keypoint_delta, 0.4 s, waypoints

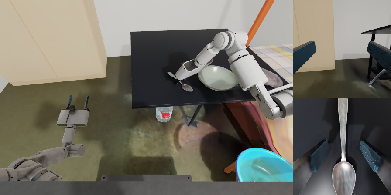R 191 523 595, -23 90 37, 85 0 52, 59. L -426 658 583, 0 -23 97, 100 0 0, 94. Base. Camera 1282, 0 75 66, 100 0 0

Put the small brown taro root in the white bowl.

R502457500504501503496500499 L500500500500500500500500500 B500500500
